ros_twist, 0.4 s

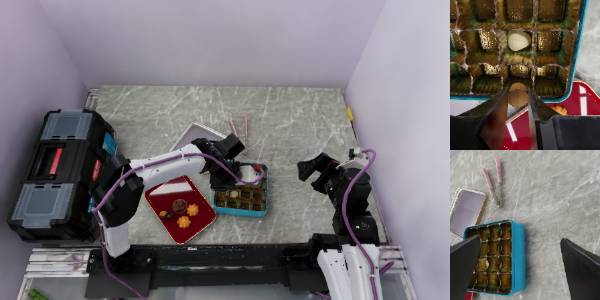R 221 -280 216, 92 6 -38, -14 -86 -49, 89. L 222 -16 92, -1 -39 -92, -99 11 -4, 23. Camera -172 13 979, 52 -3 -86, -1 -100 3

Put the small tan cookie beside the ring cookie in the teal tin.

right_twist: {linear: {x: 0.000, y: 0.000, z: 0.000}, angular: {x: 0.00, y: 0.00, z: 0.00}}
right_gripper: {position: 0.089}
left_twist: {linear: {x: 0.000, y: 0.001, z: -0.002}, angular: {x: 0.00, y: 0.00, z: 0.00}}
left_gripper: {position: 0.000}
